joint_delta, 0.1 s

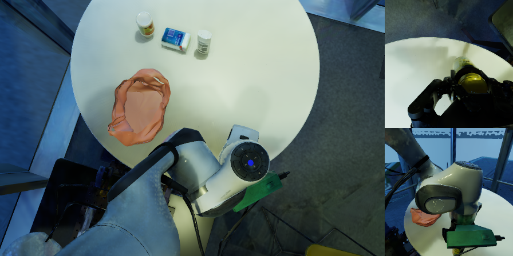R joints -31 4 -7 -147 -1 149 -82, 352 -280 118, -1 0 -100, -70 71 1, 50. Camera 315 -186 921, 14 4 -99, 30 -95 0

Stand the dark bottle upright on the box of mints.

R510508504510503499520482
